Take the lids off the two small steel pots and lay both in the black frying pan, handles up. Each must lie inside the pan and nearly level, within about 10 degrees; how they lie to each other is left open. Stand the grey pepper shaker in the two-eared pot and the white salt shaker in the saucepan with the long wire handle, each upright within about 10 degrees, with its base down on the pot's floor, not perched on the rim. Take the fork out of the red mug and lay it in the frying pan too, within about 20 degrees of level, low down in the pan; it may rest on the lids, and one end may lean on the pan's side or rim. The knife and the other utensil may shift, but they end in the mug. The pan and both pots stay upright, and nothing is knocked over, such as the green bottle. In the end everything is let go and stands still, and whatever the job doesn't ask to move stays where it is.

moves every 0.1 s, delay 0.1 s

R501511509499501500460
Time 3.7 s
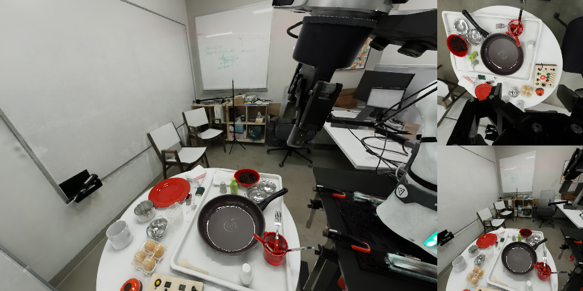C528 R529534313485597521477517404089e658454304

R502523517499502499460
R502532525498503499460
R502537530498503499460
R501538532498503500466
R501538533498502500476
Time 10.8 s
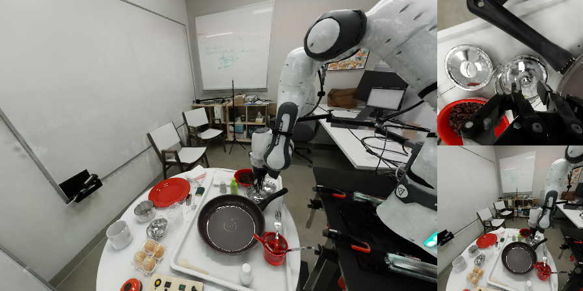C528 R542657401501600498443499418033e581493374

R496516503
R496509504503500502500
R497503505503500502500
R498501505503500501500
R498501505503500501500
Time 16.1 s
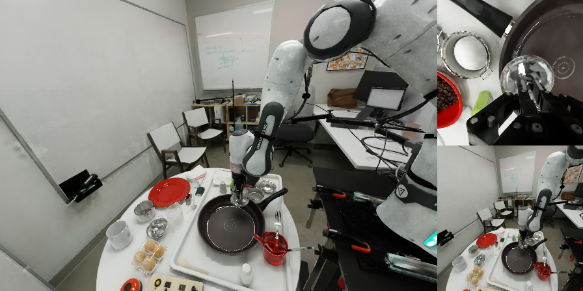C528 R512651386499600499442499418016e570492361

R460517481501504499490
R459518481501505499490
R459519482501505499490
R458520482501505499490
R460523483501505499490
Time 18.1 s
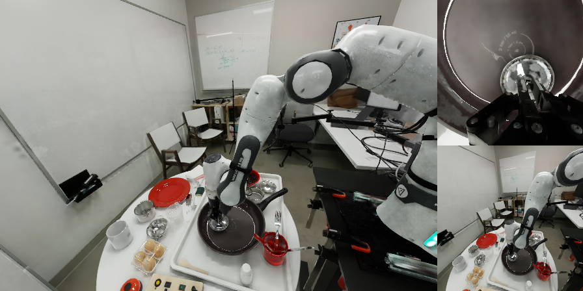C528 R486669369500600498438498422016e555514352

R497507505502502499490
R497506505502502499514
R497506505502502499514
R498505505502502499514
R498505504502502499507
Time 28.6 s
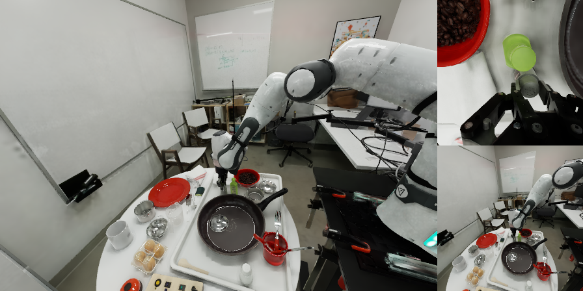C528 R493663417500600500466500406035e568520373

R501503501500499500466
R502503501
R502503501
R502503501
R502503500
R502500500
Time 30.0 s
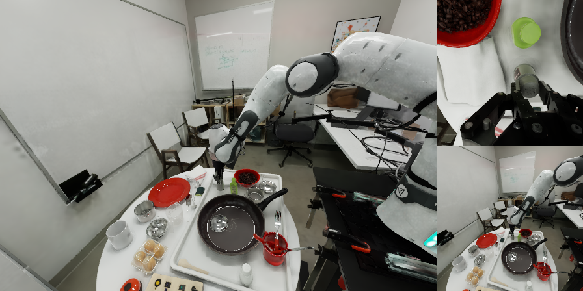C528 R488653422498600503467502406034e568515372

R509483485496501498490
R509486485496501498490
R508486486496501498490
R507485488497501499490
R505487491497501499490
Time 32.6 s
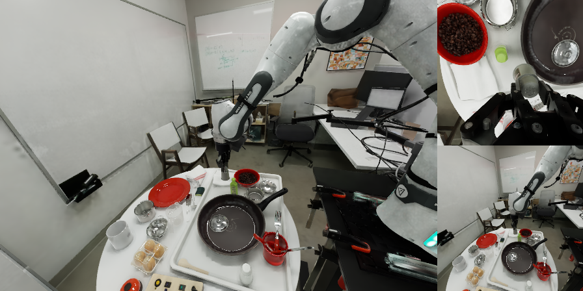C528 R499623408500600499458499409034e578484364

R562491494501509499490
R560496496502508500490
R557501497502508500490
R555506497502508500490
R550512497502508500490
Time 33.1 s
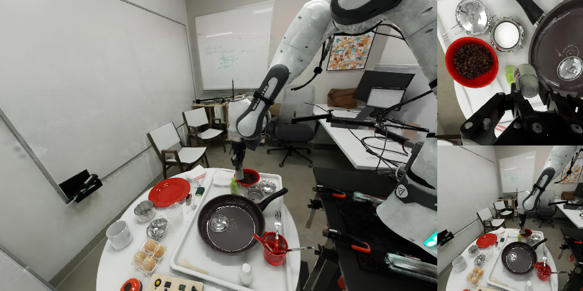C528 R517624408500600498451499413034e585476363

R546516497501508500490
R540522497501507500490
R535528498501507500490
R528535498501507500490
R522540498501508500490
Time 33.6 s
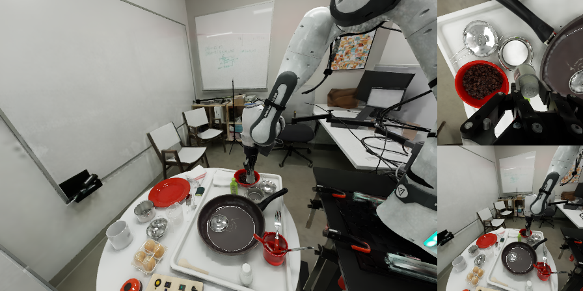C528 R532632408500600499446499416034e587477366

R516544499501508500490
R513546499501508500490
R508544501502508499490
R503540503502507499490
R500529504502506499490
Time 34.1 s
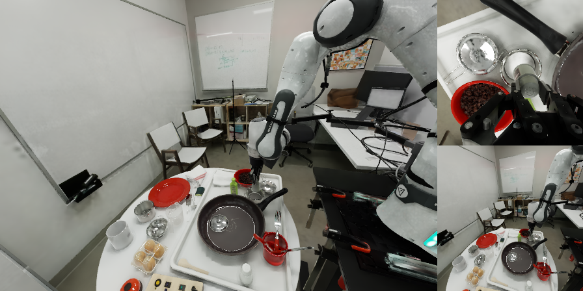C528 R538647407500600498440498420034e583486371

R498524504502505500490
R498520505502504500490
R499518505502503500490
R500514504502503499490
R500512504502503499490
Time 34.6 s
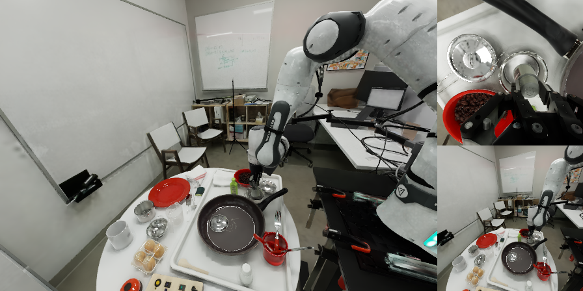C528 R538656407500600498439498421034e580493374

R500511503502503499490
R499511503502503500490
R500511503502503500490
R500512503502503500490
R501509503502503499490
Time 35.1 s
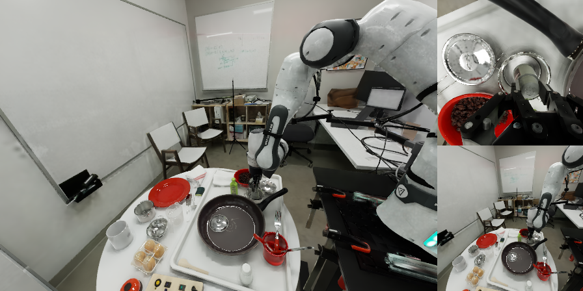C528 R537660407500600498438498421034e579497375

R501507503502502499490
R500504503503502499490
R500503503503502499490
R500502503502503500490
R501502503502503500490
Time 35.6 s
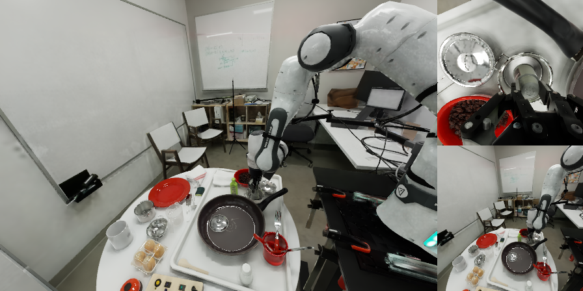C528 R537662407500600498439498421034e578498375

R501501503502503500490
R501501503502503500517
R502501503502503499517
R502501503502503499517
R501501502502502499510
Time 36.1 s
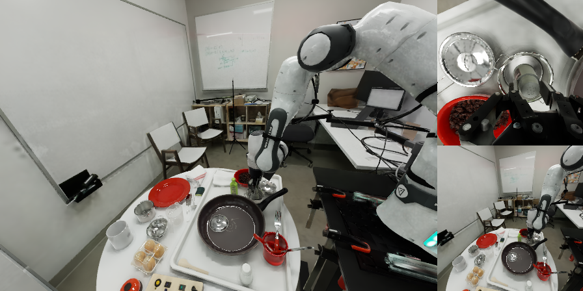C528 R537662408500600498438499422045e578499375

hold
hold
hold
hold
hold
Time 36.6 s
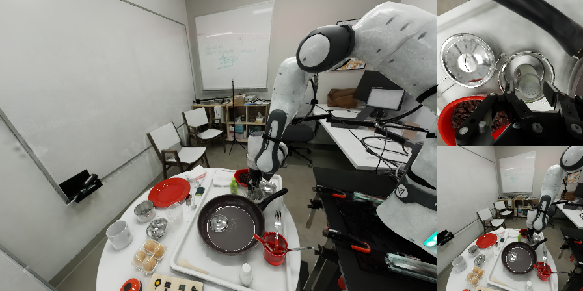C528 R537662408500600500436500423051e577499374

hold
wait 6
R500481499
R499461499
R501459496
R506462491
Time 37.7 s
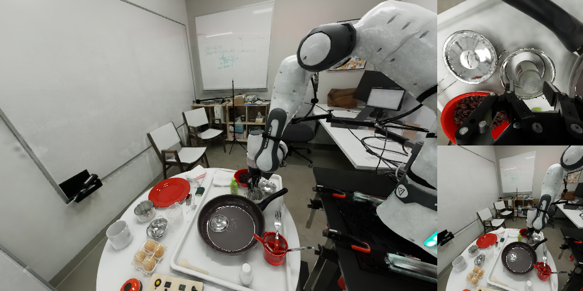C528 R536659410500600501436501423051e577497374

R521476495
R532489503497500498500
R541498512497500498475
R545502520497499499475
R542504521498499499478
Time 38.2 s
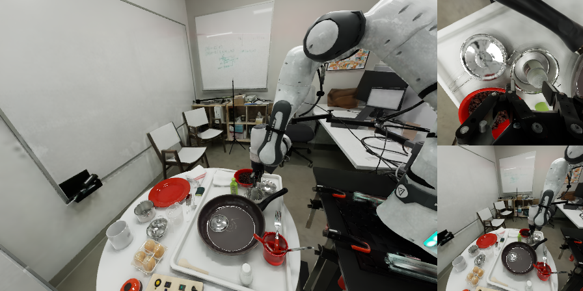C528 R542654413500600502435501424044e581492374

R535505518498498500487
R527506512
R515505505
R510504504
R507504504
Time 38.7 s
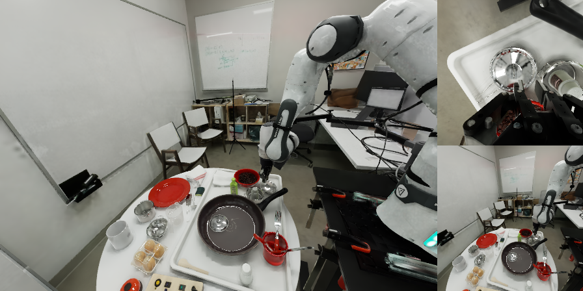C528 R555656421501600501434501425026e588493380

R506504505
R506504506
R506504506499498501500
R505504506
R505504505
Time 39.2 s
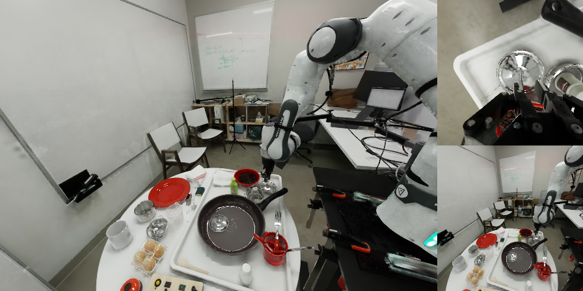C528 R558657423501600500434501425026e590494381

R503503504
R502502502
R501502501
hold
R499501500
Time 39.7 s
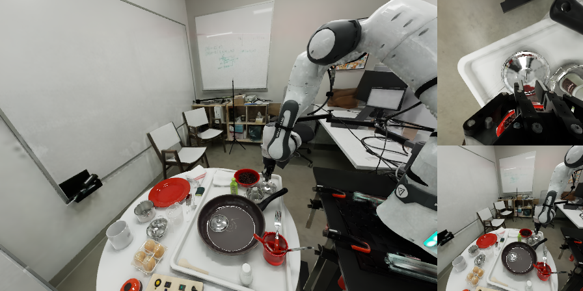C528 R560658424501600500434501425026e591495382

hold
hold
hold
hold
hold
hold
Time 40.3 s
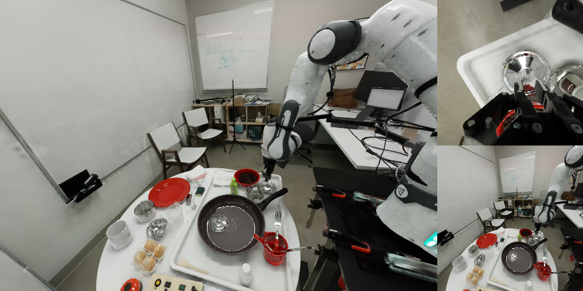C528 R559658424500600500435500424026e592495383

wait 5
R501509499
R501518499
R500526499
R500530500
R499524502
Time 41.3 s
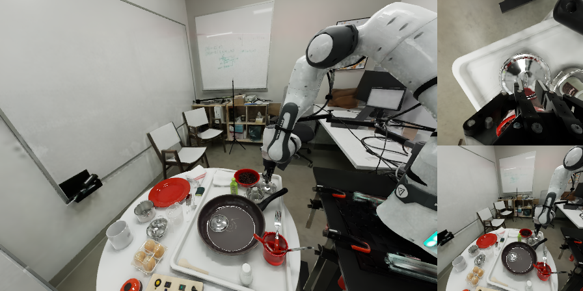C528 R560662423500600498436499423026e591498384

R498516503
R498508505
R498503505
R499500505
R500500503
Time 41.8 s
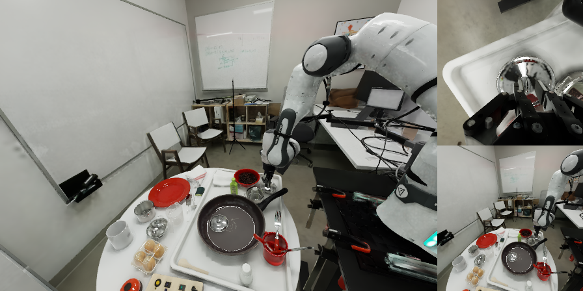C528 R559667423500600498436499424026e590503386

R500500502502500500474
R501500502502500500474
R501501501501500500477
R502500500501501499487
hold
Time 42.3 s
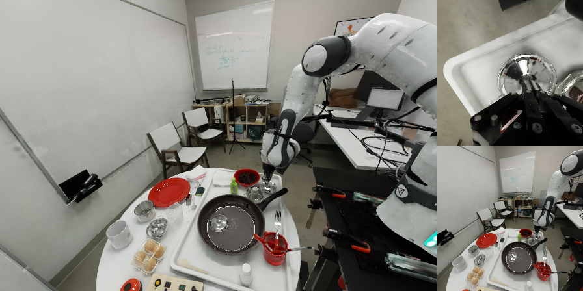C528 R559667424500600499436499423003e590503386

hold
hold
hold
hold
hold
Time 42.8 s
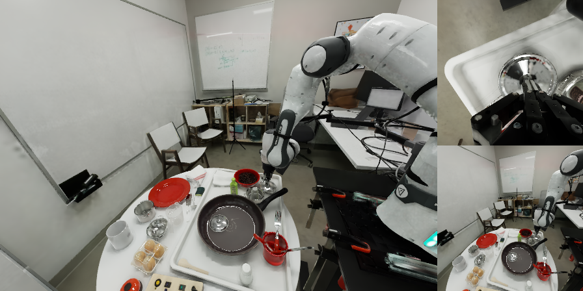C528 R559667424500600500436500423002e589503385

hold
hold
R501495499
R501491499
R503480498
R506468497
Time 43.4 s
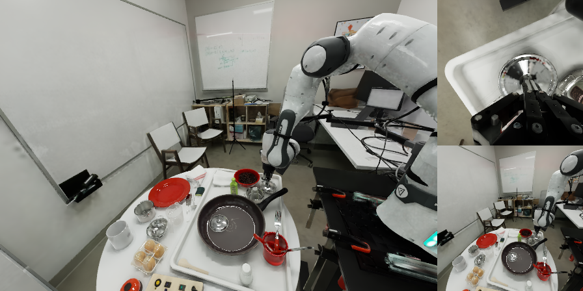C528 R559667424501600500435500424002e589502385

R509453496
R511442495
R510451494
R509464493
R507478492
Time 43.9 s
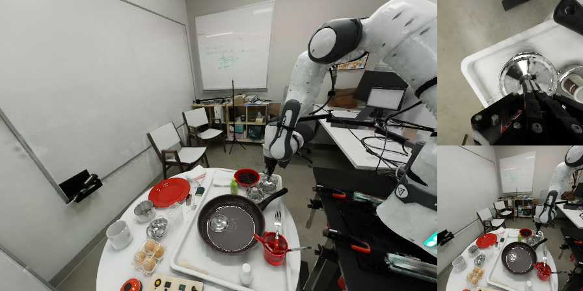C528 R561656425500600502434502425002e592494382

R504488493497498500498
R503492494497498500498
R501493497
R500493499
R499495500
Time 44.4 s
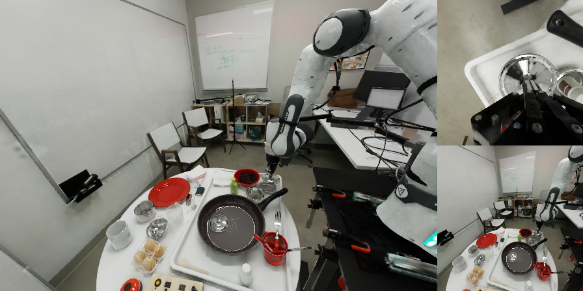C528 R563653423500600500434500425002e594490381

R499497500
hold
hold
R499502500
R499502501
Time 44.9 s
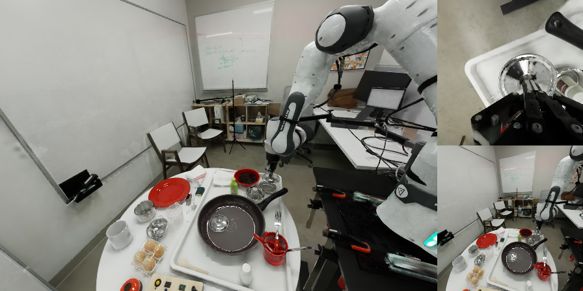C528 R563651423500600499435499424002e595488381

R500502501
R500502501
R500502501
R500502501
R500502501
R489498493
R479495484
R469492476500502500498
R464490470501504499498
R464488467501507499498
R466487466501509499498
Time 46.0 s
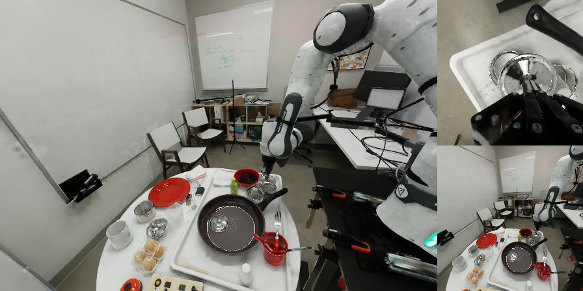C528 R554651416500600499436499423002e591488378

R470488467501511499498
R473489468501512499498
R476492469501513499498
R476494469501513499498
R477496468501513499498
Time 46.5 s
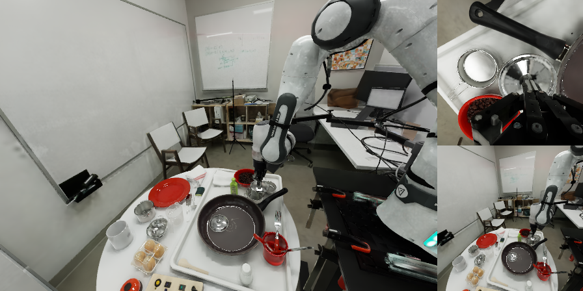C528 R541649403500600498430499429002e582486370

R477497467502513499498
R477499467502513499498
R477501466502513500498
R478503466502513500498
R479506467502513500498
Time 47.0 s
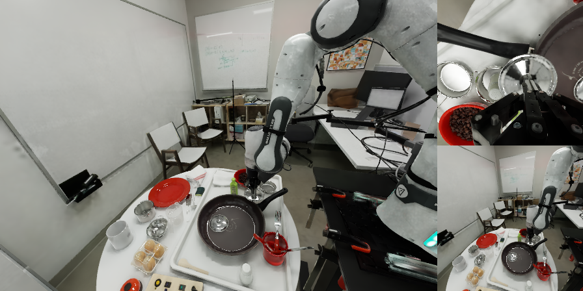C528 R531649389501600498422499437002e574486361

R479509468502513501498
R479513469503513501498
R479517469503513501498
R479519469503513501498
R477523471503513501498
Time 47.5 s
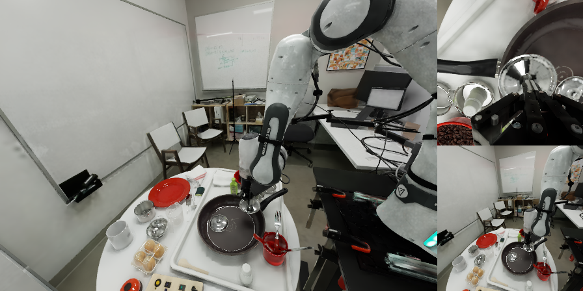C528 R523651374501600497415499447002e567487353

R476525473503513501498
R476530477503513501498
R478533482503513501498
R482529490503511501498
R486530498503509501498
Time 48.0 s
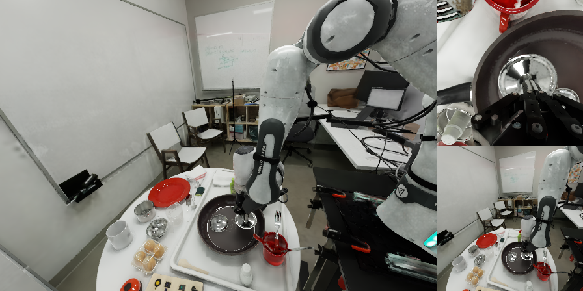C528 R517658361501600497410500456002e560493345

R489528503503508501498
R491527505503508501498
R492522506503507501498
R493520506503506502498
R493518506503505502498
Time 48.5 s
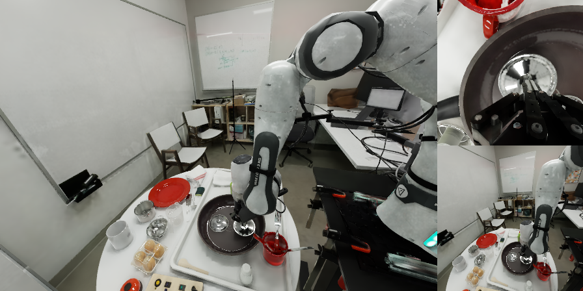C528 R515665359502600497408501461002e556500344

R494517506503504502498
R494517505503504501498
R494517505502504501498
R494515505502504501498
R494513505503504502498
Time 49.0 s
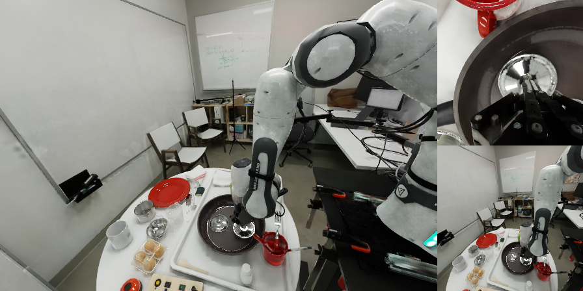C528 R515669359502600498408501462002e555503344

R494511505503504502498
R495509505503504502498
R495508505502504501498
R495507504502504501514
R495506504502504501514
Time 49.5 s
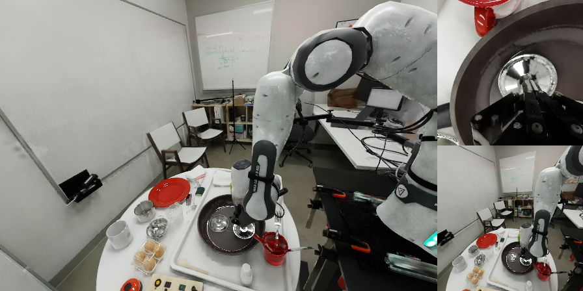C528 R515671360501600498408500462003e554505344

R496506504502503501512
R498505503
R499503502
hold
hold
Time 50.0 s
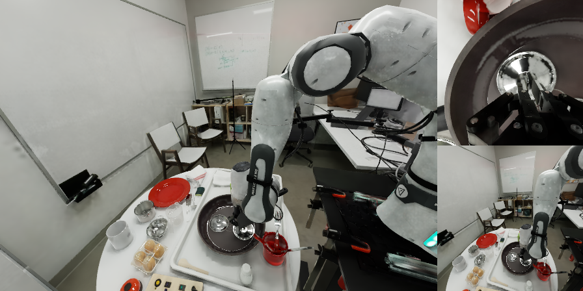C528 R513672360500600500406500465016e554507343

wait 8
R501481500
R502462500
R505448496
R511438491
R514432476
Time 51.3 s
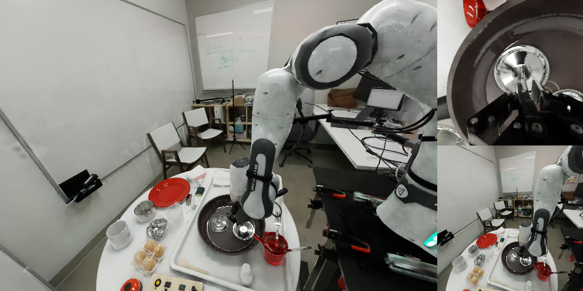C528 R511666362498600501406499465016e555502342

R514430463
R513429453499500497538
R511429449499500497538
R511430448500500497536
R512431451500501497527
